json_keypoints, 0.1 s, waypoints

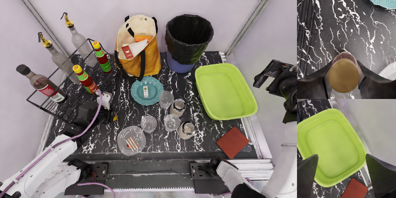R 310 -468 336, 83 -33 -44, -37 -93 0, 86. L 279 200 93, 69 -27 -67, -36 -93 0, 40. Camera 28 -13 780, 43 1 -90, -1 -100 -2
{"right": {"points": [210.5, -428.3, 389.2, 330.0, -418.4, 335.8, 290.8, -517.3, 335.8]}, "left": {"points": [195.7, 232.3, 173.6, 268.4, 172.2, 93.5, 289.8, 228.2, 93.4]}}

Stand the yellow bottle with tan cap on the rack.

{"right": {"points": [210.1, -429.1, 389.2, 329.8, -418.3, 336.4, 291.2, -517.4, 335.8]}, "left": {"points": [191.3, 236.7, 250.7, 276.3, 200.6, 173.5, 282.0, 219.8, 173.4]}}
